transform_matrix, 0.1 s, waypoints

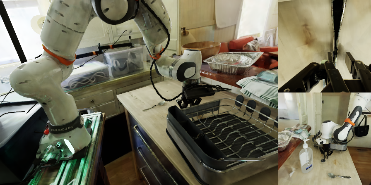R 580 132 15, -2 0 -100, -100 -3 2, 29. Camera 284 -546 509, 5 90 -43, 99 -11 -11
matrix: 0.027 -0.999 -0.024 0.580 -1.000 -0.027 0.005 0.132 -0.005 0.024 -1.000 0.015; gripper: 0.029

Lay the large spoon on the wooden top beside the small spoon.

matrix: 0.007 -1.000 0.003 0.584 -1.000 -0.007 0.001 0.135 -0.001 -0.003 -1.000 0.011
